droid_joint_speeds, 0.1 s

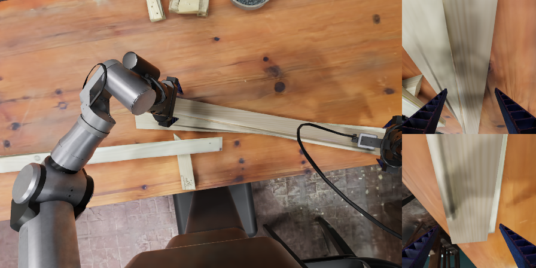R joints -61 -104 110 -100 -78 36 -139, 155 -596 42, -7 -20 -98, 95 -32 0, 102. L joints -56 30 -45 -78 67 84 -28, 378 38 44, -8 -23 -97, 94 -33 0, 82. Camera 292 -43 791, -2 3 -100, -15 -99 -3

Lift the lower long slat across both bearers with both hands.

[0.04, 0.11, 0.03, 0.05, 0.07, -0.06, 0.11, 0.01, 0.02, -0.03, -0.03, 0.09, -0.02, -0.06, 0.05, 0.21]
